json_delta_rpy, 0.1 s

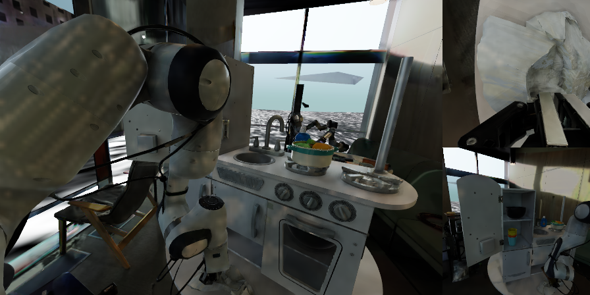R 455 -52 59, 16 3 -99, 98 -10 16, 11. Camera 20 -301 660, 85 47 -24, 49 -87 3

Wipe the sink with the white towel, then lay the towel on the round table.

{"arm": {"position": {"x": 0.3, "y": 0.0, "z": 0.3}, "grip": 0.00}}
